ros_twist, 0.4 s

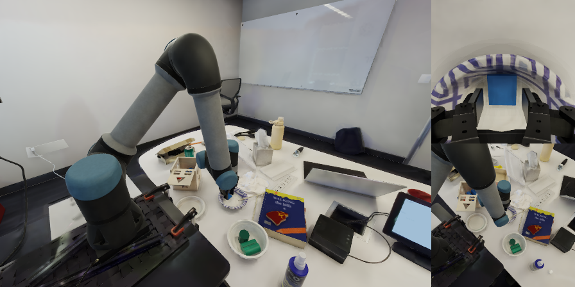R 483 -47 37, 0 0 -100, 100 2 0, 39. Camera -24 -466 663, 63 63 -45, 70 -71 -2

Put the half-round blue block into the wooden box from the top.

twist: {linear: {x: -0.001, y: 0.001, z: -0.002}, angular: {x: -0.01, y: -0.01, z: 0.00}}
gripper: {position: 0.000}
